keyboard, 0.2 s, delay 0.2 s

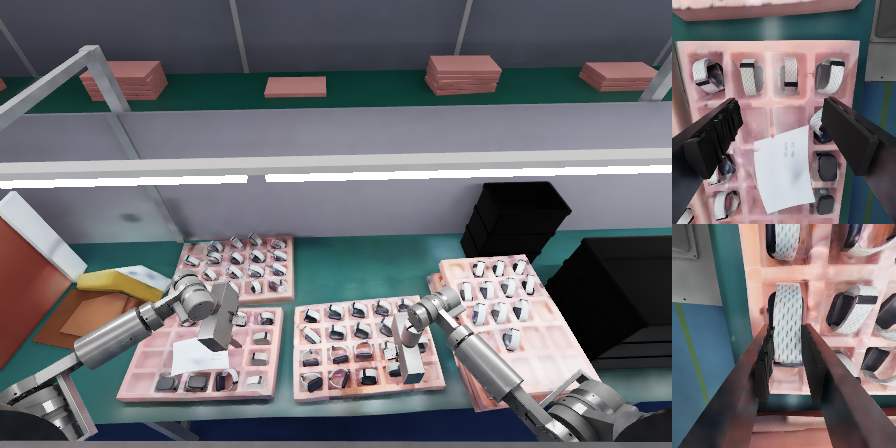R 189 991 355, 0 100 0, -8 0 100, 19. L -295 930 420, 21 98 1, 1 0 -100, 59. Base. Camera 1116, 0 73 69, 100 0 0

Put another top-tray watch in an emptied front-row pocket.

R> a1 f16 s1 x6
